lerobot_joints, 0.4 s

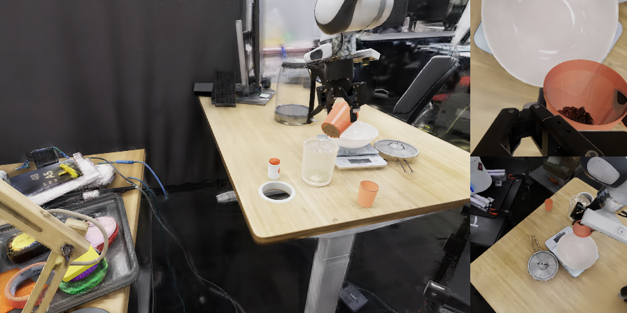R joints -19 29 2 -107 -4 121 -98, 539 -182 128, -25 2 -97, -96 11 25, 71. Camera 207 528 411, 65 -58 -48, -67 -74 -2
{"j1.pos": -19.1, "j2.pos": 28.7, "j3.pos": 1.8, "j4.pos": -107.5, "j5.pos": -3.7, "j6.pos": 121.5, "j7.pos": -98.3, "grip.pos": 80}

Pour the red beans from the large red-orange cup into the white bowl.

{"j1.pos": -29.9, "j2.pos": 36.4, "j3.pos": 6.2, "j4.pos": -97.1, "j5.pos": 9.6, "j6.pos": 110.4, "j7.pos": -115.2, "grip.pos": 35}
